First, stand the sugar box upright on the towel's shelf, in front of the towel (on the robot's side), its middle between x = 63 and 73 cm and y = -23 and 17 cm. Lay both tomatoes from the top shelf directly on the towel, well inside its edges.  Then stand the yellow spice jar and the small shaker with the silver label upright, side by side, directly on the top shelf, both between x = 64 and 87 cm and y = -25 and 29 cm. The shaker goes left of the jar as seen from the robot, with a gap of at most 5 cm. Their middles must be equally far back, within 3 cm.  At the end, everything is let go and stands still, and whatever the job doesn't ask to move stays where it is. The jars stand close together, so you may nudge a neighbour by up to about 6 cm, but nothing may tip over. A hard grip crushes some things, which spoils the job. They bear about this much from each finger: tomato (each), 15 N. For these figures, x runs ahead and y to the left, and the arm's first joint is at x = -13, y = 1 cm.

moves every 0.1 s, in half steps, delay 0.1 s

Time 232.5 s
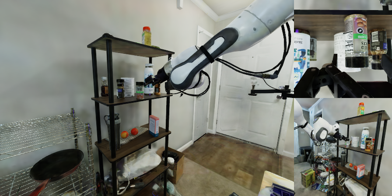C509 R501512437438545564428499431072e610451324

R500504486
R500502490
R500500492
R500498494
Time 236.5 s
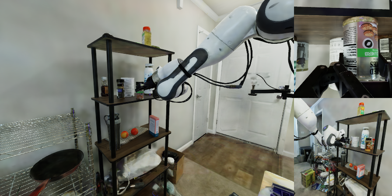C509 R486523451437544564429500430054e594458340

R504498498
hold
R502498496
R504488494
R504480492
R508468490
R510456488
R510462488
R510474490
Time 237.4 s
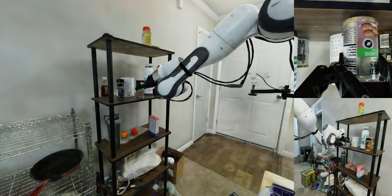C509 R486518450436542564429500430054e595458339

R510488492
R508496492
R508500492
R508500492
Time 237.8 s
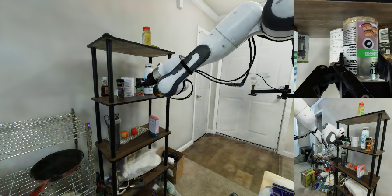C509 R486517450436543564429500430054e596457338

R508498494
R508496494
R506498494
R504500496
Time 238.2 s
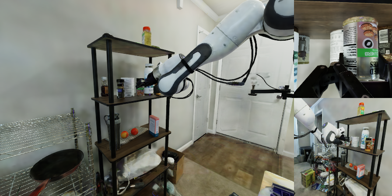C509 R487517450437544564429500430054e597457337

hold
hold
hold
hold
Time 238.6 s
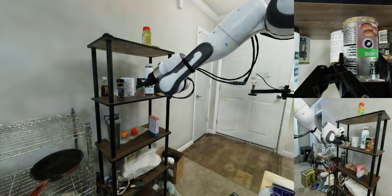C509 R487517449437544564429500430054e598456337

hold
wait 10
R517494481
R537488463
R556480442
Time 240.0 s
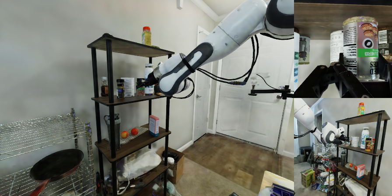C509 R488517449437544564429500430054e599455335

R573474425502500502490
R583470415
R570478431
R572454429
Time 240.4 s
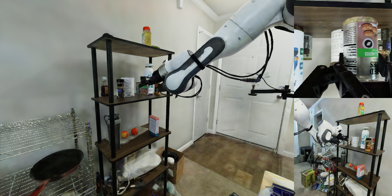C509 R496513441436543564429500429054e606452329

R574428429502502500490
R562394444
R552370456
R541356473
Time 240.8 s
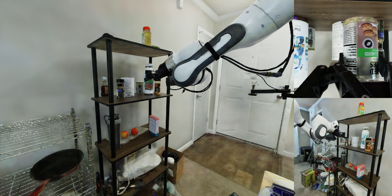C509 R502499434436542565429500430054e615450319

R532350487500502500490
R520350497
R512352504
R506354506
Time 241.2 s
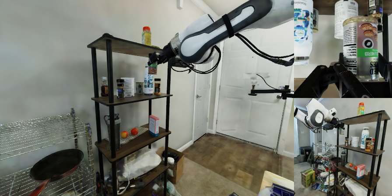C509 R506476432437541566428500431054e623450310

R502354508
R500352510
R500352510498500500490
R498352514
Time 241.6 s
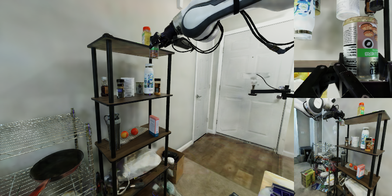C509 R507453432437541566427500431054e625450308

R495352516
R479368529
R464384545498500500490
R442422568
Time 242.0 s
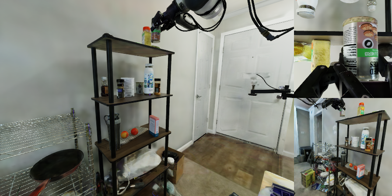C509 R509431432438540567427501432054e623450311

R425452587496500498490
R427478583
R423492585
R421500585496502500490
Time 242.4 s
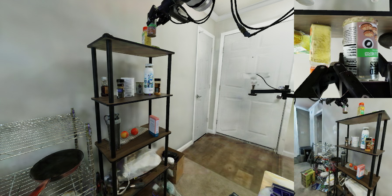C509 R502426442439542567426501433054e614450320

R425502579
R423504581
R421504583498502500490
R436502566
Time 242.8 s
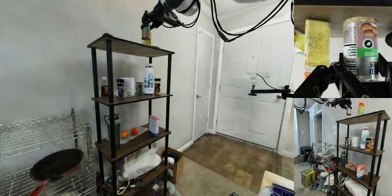C509 R493428452440543568425500433054e604453331

R436500564
R438500560498502500490
R448498548
R449504542
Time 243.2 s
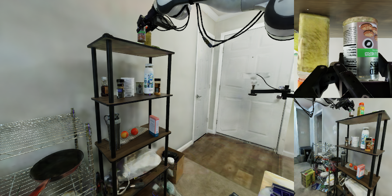C509 R487429460441544568424501434054e596458340

R453510536
R457514532
R463514523
R469516517
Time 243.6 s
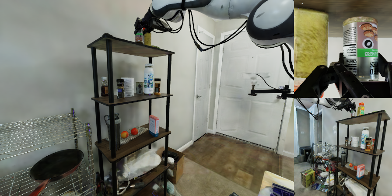C509 R483430465442544568424501435054e592461345

R474518511
R476518505
R478520503
R478520503
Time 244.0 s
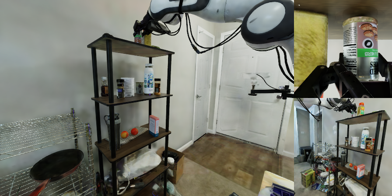C509 R482432467442544568424501435054e590463347

R478520503
R480516501
R480512499
R482510499
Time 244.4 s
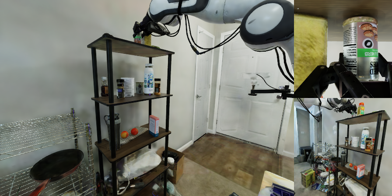C509 R481434467442545568424501435054e590463347

R482508497
R482508497
R484508497
R488506496
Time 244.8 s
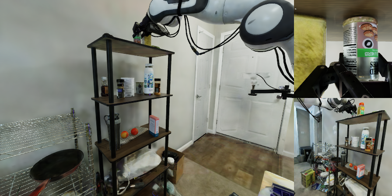C509 R480434467441544568424500435054e589463347

R492504496
R496500496
R498498496
hold
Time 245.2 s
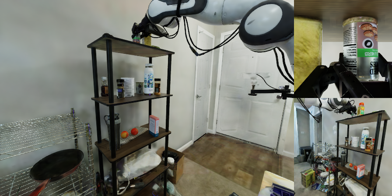C509 R479435467441544568425500434054e589464347

hold
hold
hold
hold
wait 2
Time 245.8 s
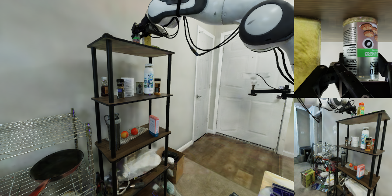C509 R479435467441544568425500434054e589464347

hold
hold
R502500498498500500515
R502500498498500500515
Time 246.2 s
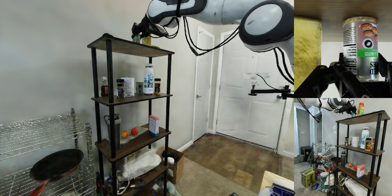C509 R479435467441544568425500434054e589464347

R502500498498500500515
R500500498498500498509
R500506500
R500508500
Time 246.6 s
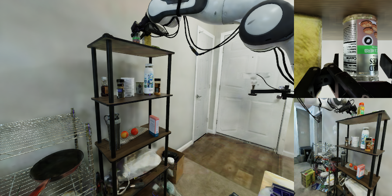C509 R479434467441543568424500434069e589464347

R500508500
R498506502
R498504502
hold
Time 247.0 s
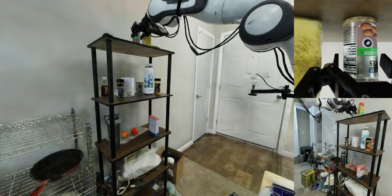C509 R479435467441545568424500435069e589463347

hold
R508498492
R517498479
R535496459
R552496438
R567490422500500500519
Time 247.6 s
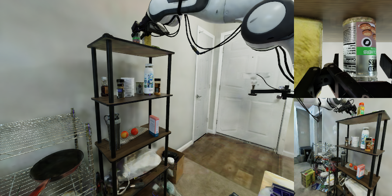C509 R481434464441544568424500434069e592461344

R577488411500500500519
R577490413500500500516
R579464409500500500507
R579440409
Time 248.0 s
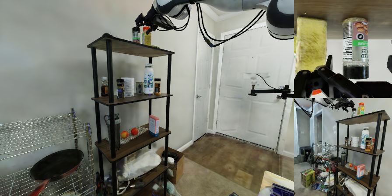C509 R490428454441544568425500434088e600455335

R575426411
R569424417
R546454440
R525484463
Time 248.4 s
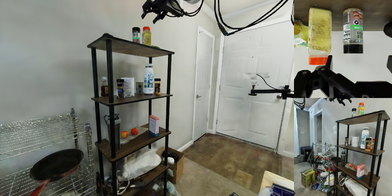C509 R501415443441544568424500435088e607452328

R505504484
R496516494
R496516496
R496514496
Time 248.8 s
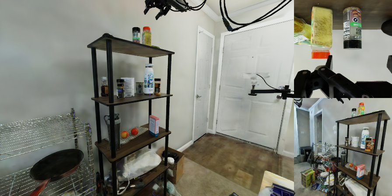C509 R502414442441544568424500435088e609451326

R496508494
R498504494
R500498496
R502496496
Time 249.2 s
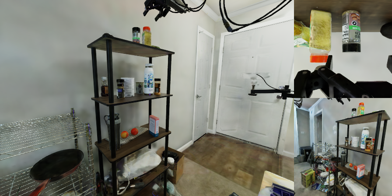C509 R501416442441545567425500434088e609451326

R502496496
R502498498
hold
hold
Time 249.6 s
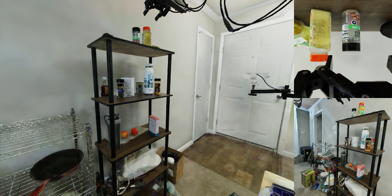C509 R501415441441544568425500434088e609451325

hold
hold
hold
hold
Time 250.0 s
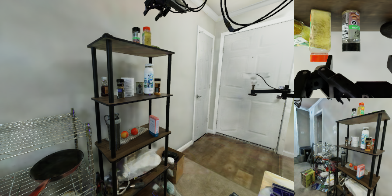C509 R501415441441544568425500434088e609451325

hold
hold
hold
hold
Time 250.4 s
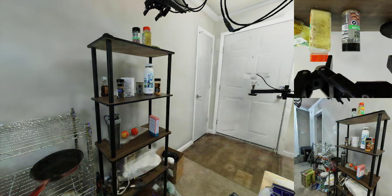C509 R501415441441544567425500434088e609451325

hold
hold
hold
hold
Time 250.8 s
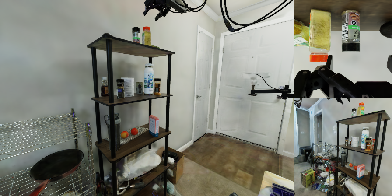C509 R501415441441544567425500434088e609451325

hold
hold
hold
hold
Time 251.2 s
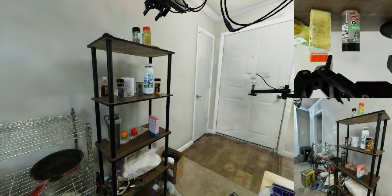C509 R501415441441544567425500434088e609451325

done
